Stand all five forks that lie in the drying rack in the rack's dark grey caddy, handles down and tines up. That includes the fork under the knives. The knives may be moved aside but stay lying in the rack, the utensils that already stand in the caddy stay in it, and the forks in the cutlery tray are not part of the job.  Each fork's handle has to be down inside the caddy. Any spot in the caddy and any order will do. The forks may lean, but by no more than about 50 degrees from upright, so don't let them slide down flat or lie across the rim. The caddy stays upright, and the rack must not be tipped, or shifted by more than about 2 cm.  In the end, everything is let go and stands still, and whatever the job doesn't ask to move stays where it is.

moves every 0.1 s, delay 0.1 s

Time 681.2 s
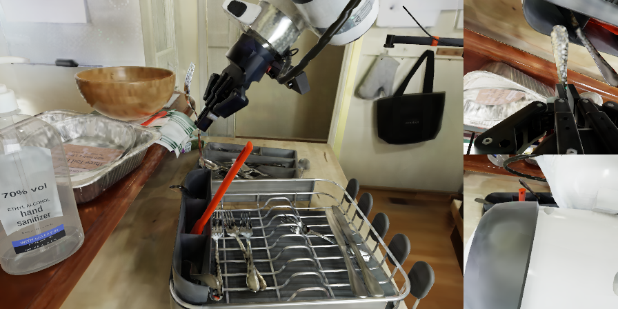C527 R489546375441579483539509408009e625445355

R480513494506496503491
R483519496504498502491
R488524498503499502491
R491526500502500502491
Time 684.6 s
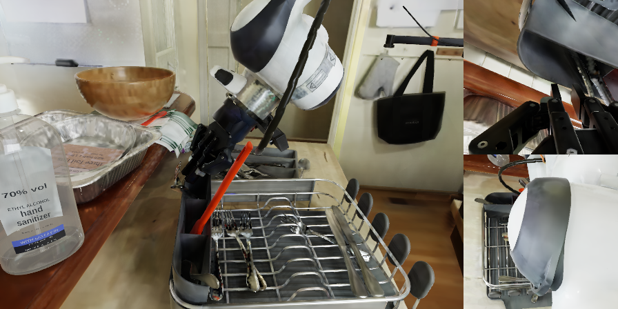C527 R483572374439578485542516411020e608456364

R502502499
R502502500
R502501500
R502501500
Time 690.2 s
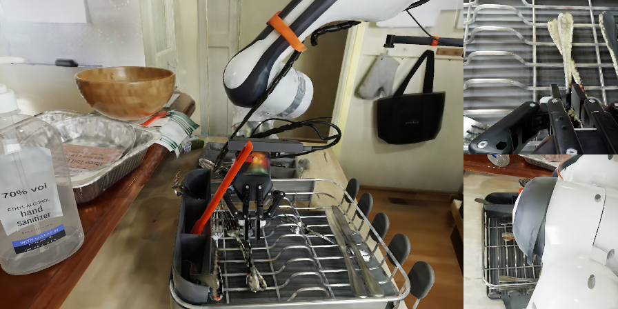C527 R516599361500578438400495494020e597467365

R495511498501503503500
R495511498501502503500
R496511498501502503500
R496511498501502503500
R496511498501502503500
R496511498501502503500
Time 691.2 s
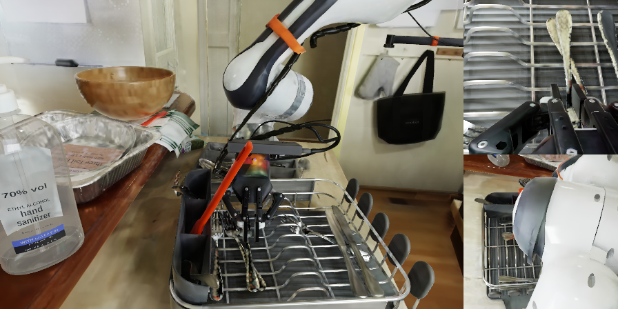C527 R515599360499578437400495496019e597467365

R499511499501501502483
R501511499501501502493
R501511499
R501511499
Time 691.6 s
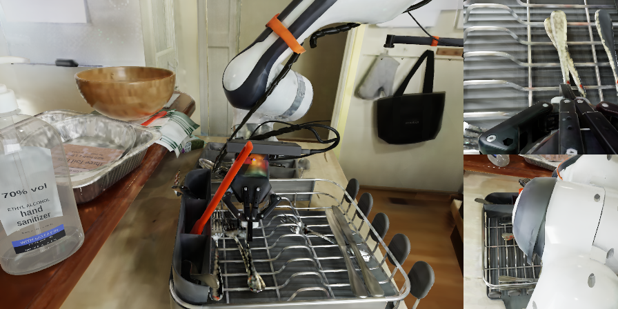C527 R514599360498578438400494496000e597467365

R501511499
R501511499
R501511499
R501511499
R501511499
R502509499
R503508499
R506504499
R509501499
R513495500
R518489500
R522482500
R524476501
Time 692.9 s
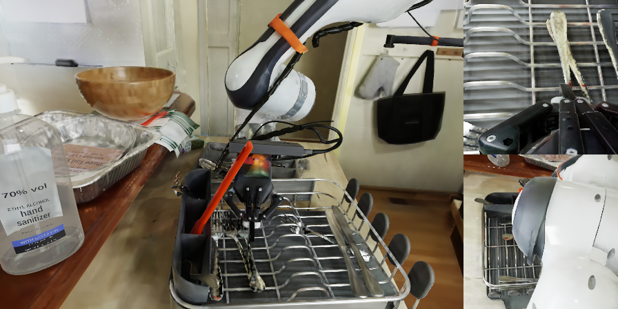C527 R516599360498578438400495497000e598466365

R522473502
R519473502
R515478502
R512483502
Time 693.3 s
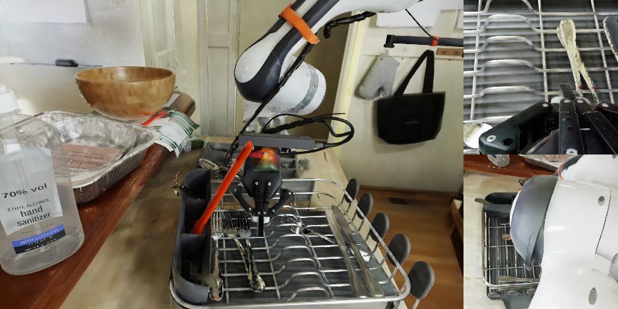C527 R520595360497578438400495498000e601462364

R510487502
R509490502
R508491502
R507491502
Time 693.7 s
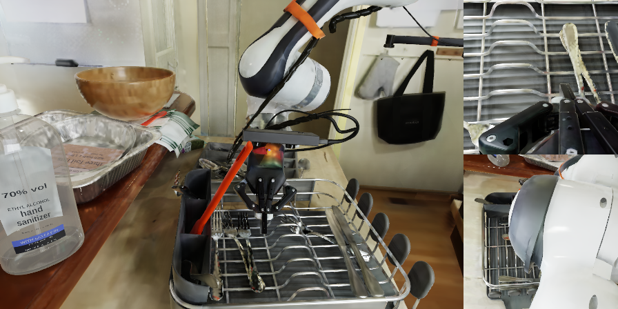C527 R521593360497578438400494498000e603460364

R505493502
R502495501
R501499501
hold
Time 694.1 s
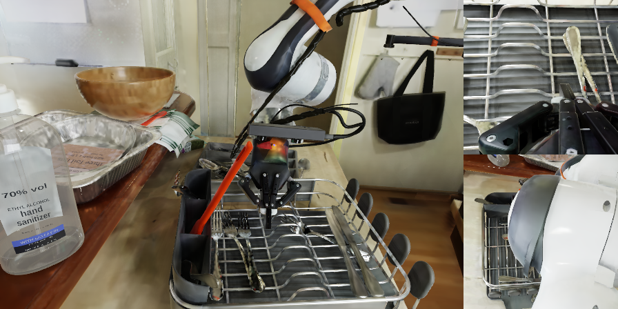C527 R523591361496578438400493497000e605458363

R499503500
R498503500
R498502500
R498502500
R498502500
R498502500
R498502500
R498502500
R498502500
R498501500
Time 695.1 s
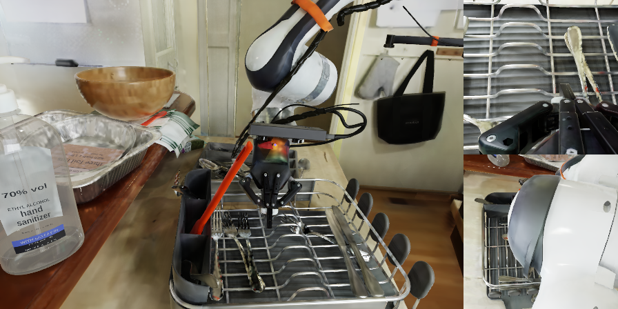C527 R523591361496579438400493497000e605458363

R497501500
R497500500
R497500500
hold
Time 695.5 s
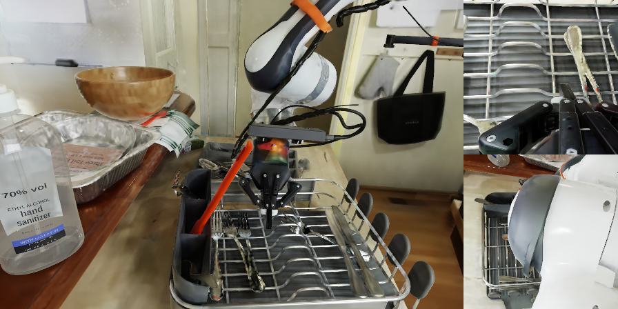C527 R523592361496579438400493497000e605458363

hold
hold
hold
hold
R497499500500499499520
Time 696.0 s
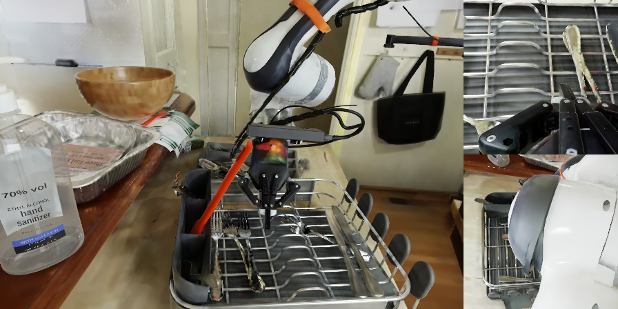C527 R522592361496579438400493497000e605459364

R493499501500498499520
R487502501500496499517
R485504501499496499507
R488504500499496498500
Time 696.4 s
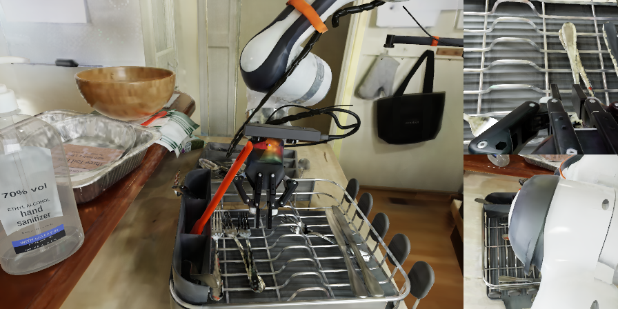C527 R520592361497579439400492495020e603460364

R490506500498497498500
R492505499498497498500
R493505499498497498500
R494504499498497498500
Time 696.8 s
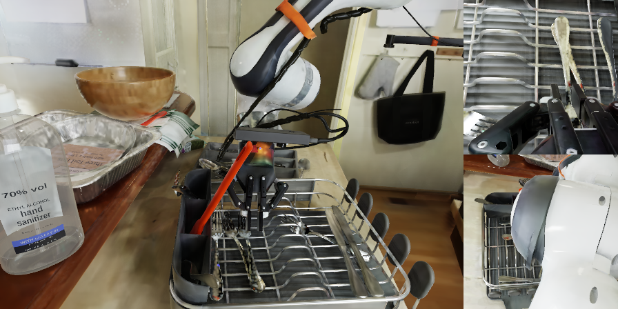C527 R516594362498580439401492492020e600463365

R497502499498498498500
R497503499498498498500
R497503499498498498500
R498502498498498498500
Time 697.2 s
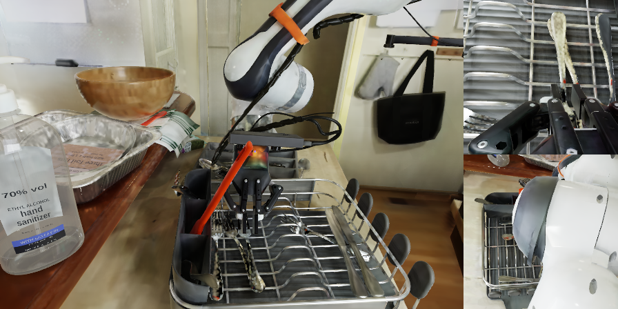C527 R514596362499580439401492490020e598465365

R500500498498498498500
R502498498498499498500
R503497498
R503496498
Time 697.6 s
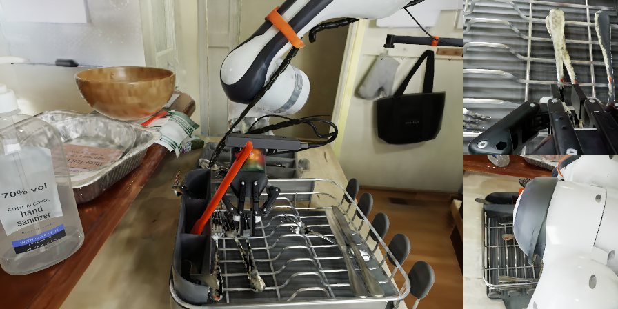C527 R513597362500580439401492490020e597467365

R503496498
R503497499
R502498500
hold
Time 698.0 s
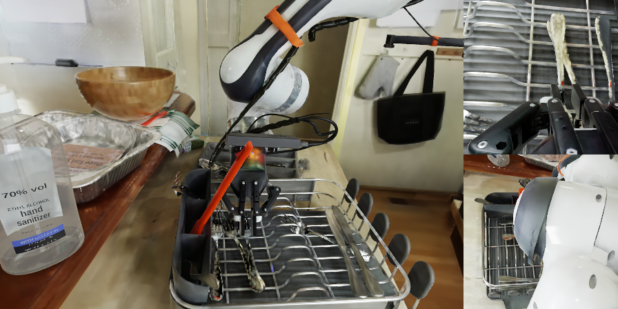C527 R514596361501579438401492489020e597467365

hold
hold
hold
hold
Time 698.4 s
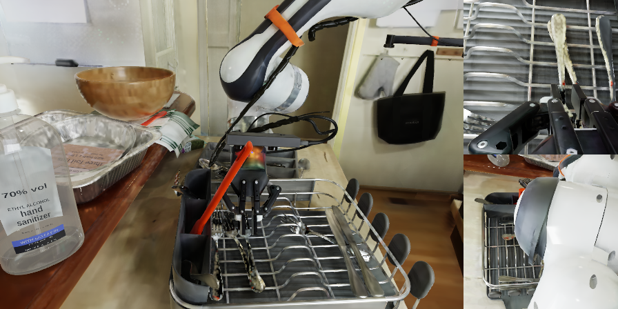C527 R514596362501578438401493489020e597467366

R500502498
R501504496
R501508494
R500511493
R499513494
R498514495
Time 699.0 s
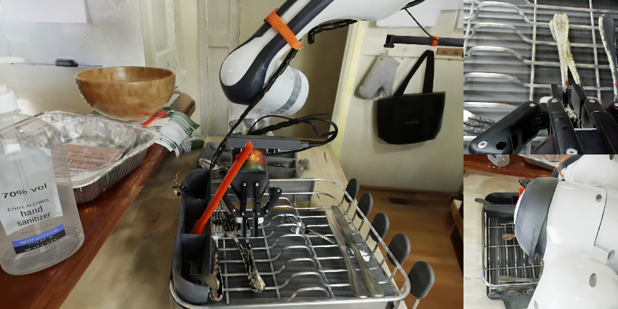C527 R515598361502578438401494489020e596467366

R496513496
R495512497
R494510497
R494510497
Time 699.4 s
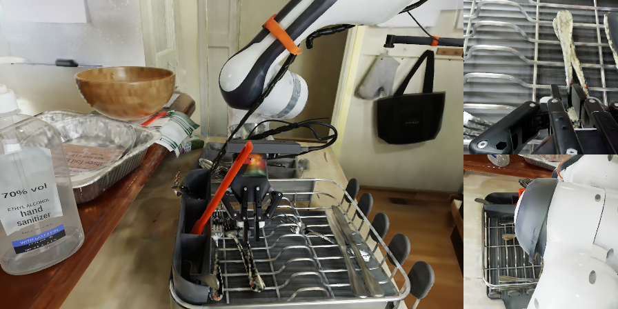C527 R515599361503578437401495489020e596468366

R495510497
R495510497
R495510497
R495510498
R495510498
R495510498
R495510498501500502480
R495510498501500502480
R496511498501500502483
R498511498501500502494
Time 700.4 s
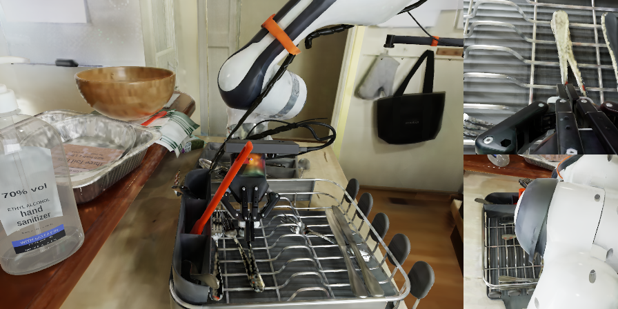C527 R514599361503578437401495489003e595469366

R498511498
R498510498
R498510498
R498510498
R498510498
R498510498
R498510498
R499509498
R500507498
R503504498
R506501498
R510495499
R515489499
R520482499
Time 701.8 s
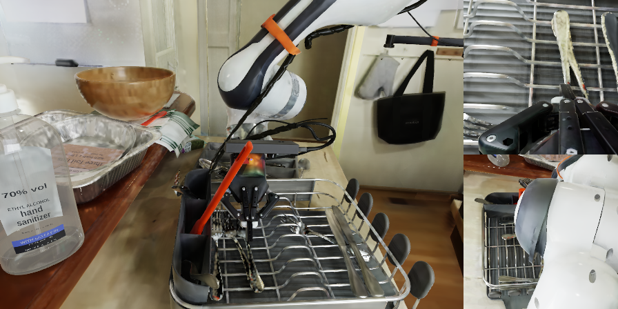C527 R514599361503578437401495489000e596468366

R524476500
R523473501
R521472501
R517477501
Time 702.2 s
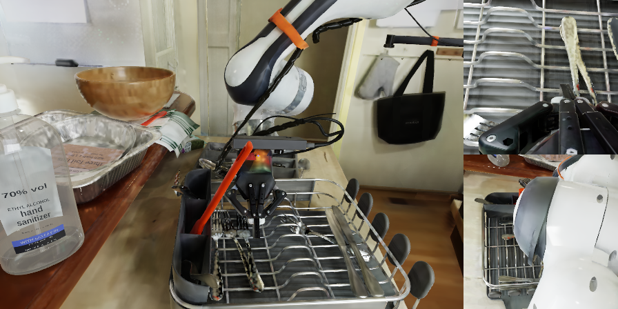C527 R518597360503578437401495489000e598466365

R514483500
R512488500
R510490501
R509491501
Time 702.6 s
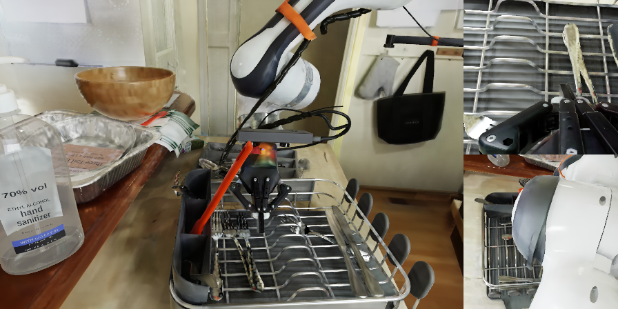C527 R520594360502578437401495490000e601463365

R509491501
R508491501
R506493501
R503496501
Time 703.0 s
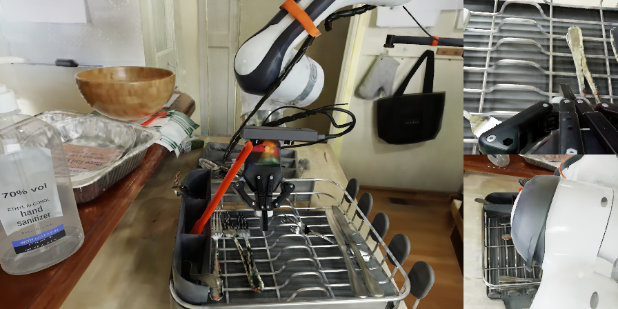C527 R521592360502578437401494489000e602461364

hold
hold
R499503500
R498503500
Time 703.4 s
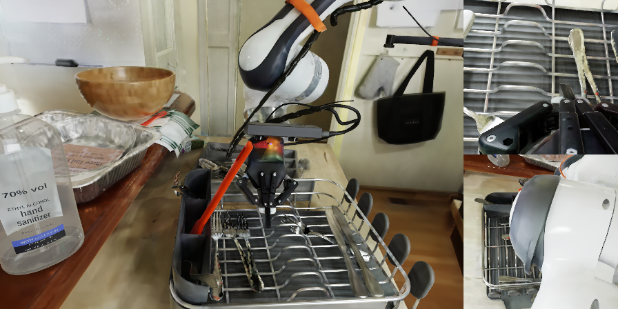C527 R522591361501579438401493489000e604460364

R498502500
R498502500
R498502500
R498502500
R498502500
R498502500
R497502500
R497501500
R497501500
R497500500
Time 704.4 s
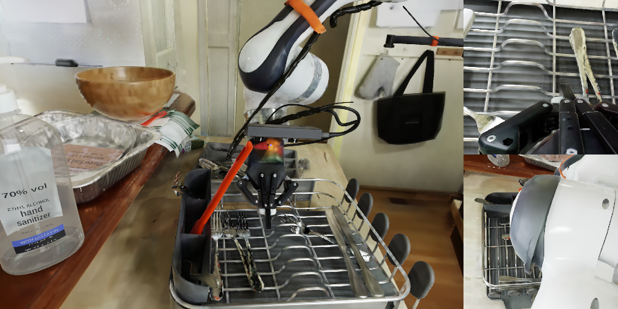C527 R522591361502579438401493489000e603460364

hold
hold
hold
hold
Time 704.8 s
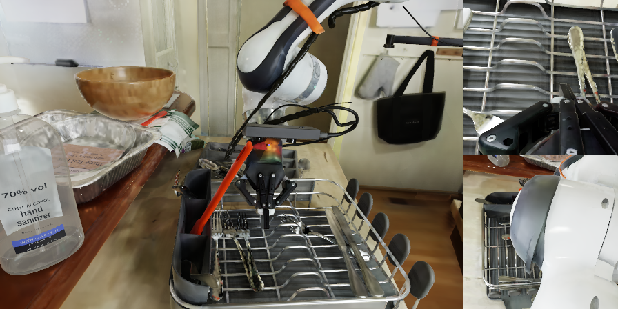C527 R522592361502579438401493489000e603460364

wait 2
R497500500500500500520
R494501501500499500520
R488503502500498500517
R484506503500497499507
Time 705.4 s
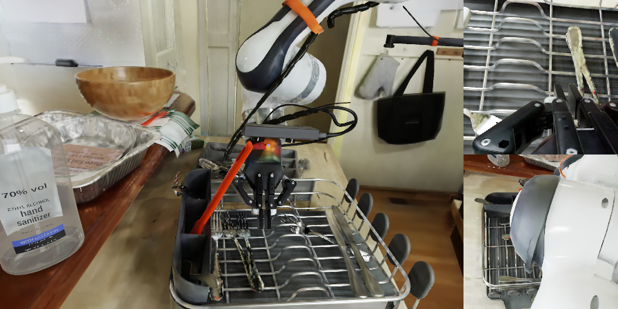C527 R521592361501579438401493488016e602461364

R484509502499497499500
R485511501499497498500
R489510500499498498500
R492509499498498498500
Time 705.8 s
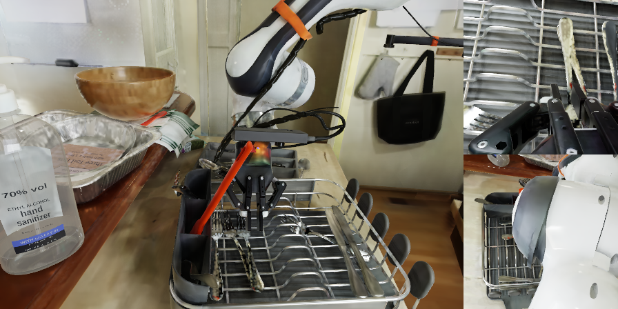C527 R516594362502580439401492486020e599464365

R495507498498498498500
R497505498
R498505497
R500504495
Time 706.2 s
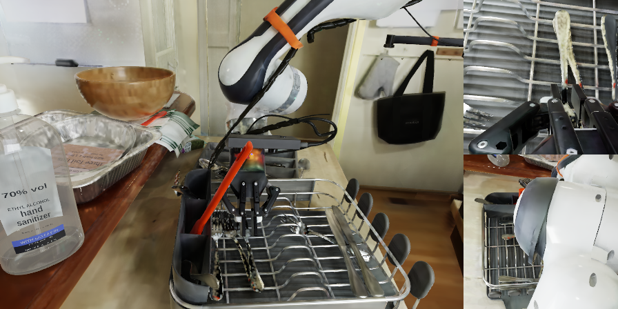C527 R514597362503579439402492484020e596467366

R501503495
R502502495
R501500496
R501499497
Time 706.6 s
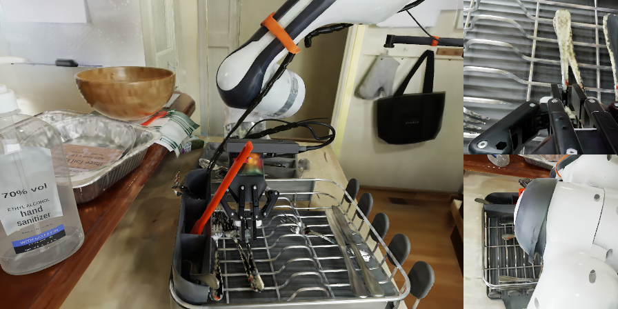C527 R514599361504579439402493484020e595469366

R501498498
R501498499
R501498499
R501498499
R501498499
hold
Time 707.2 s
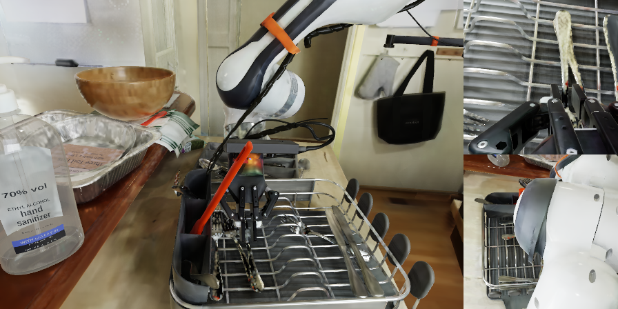C527 R514599360505579439402493483020e595469366

hold
hold
hold
hold
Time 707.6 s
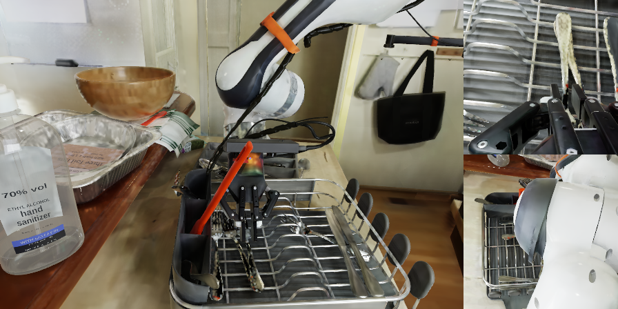C527 R514599360505578438402493483020e595469366

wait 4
R500501499
R500503499
R499505499
R499506499
R498507499
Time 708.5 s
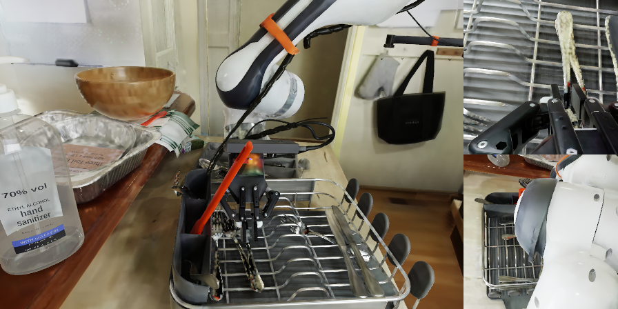C527 R514599360505578438402494483020e595469366

R498507500
R497507500
R497506500
R497505500
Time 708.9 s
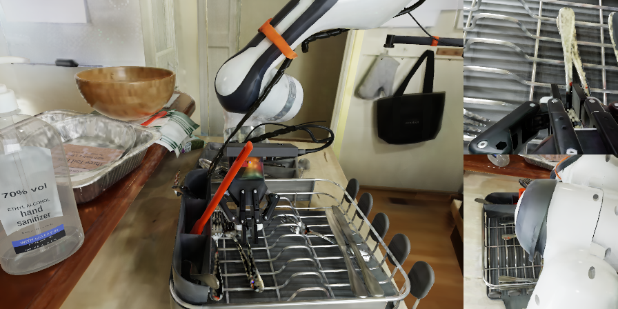C527 R515601360506578438402494483020e594470366

R497503500
R497502500
R497501500
R497501500
R497501500
R497501500
R497502500
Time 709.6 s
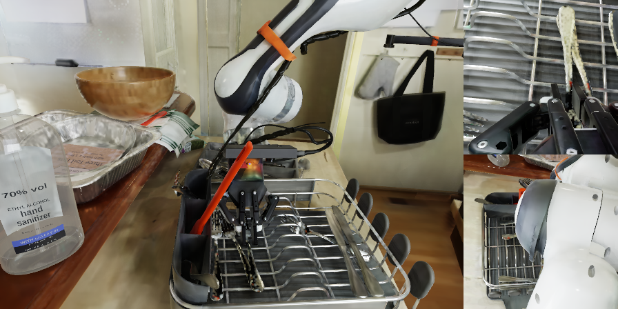C527 R514602360506578438402494484020e594471366

R498502500
R498502500
hold
hold
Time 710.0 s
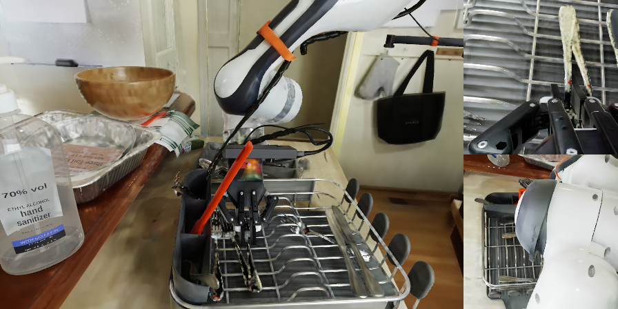C527 R514602361505578438402494484020e594471366

hold
hold
hold
hold
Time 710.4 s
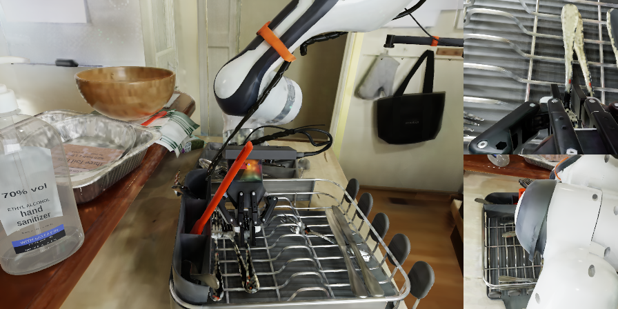C527 R514602360505578438402493484020e594471366

R501499500500500500480
R501499500500500500480
R501499500500500500483
R501499500500500500489
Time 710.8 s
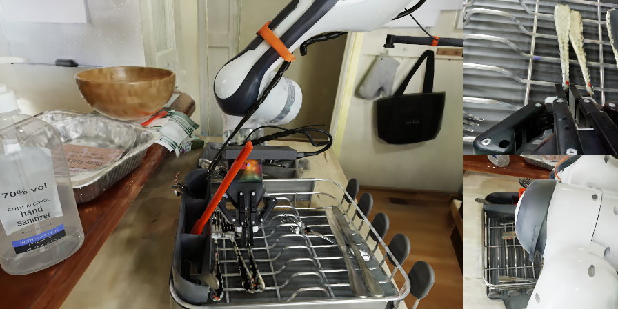C527 R513602360505578438402493484011e594471366

R501499500500500500489
R501499500500500500489
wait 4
R502498500
R503497500
R506493500
R509490500
R513484501
R517479501
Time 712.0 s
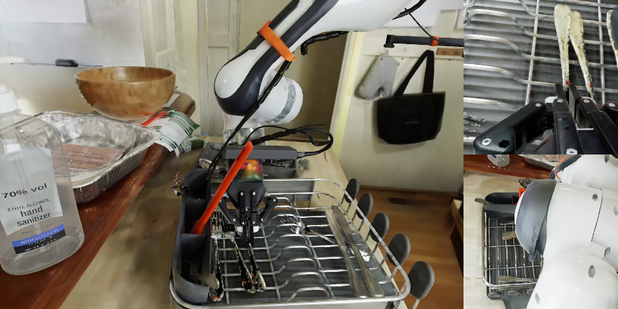C527 R514602360505578438402493484011e594470366

R520474502
R523471502
R523474502
R522477502
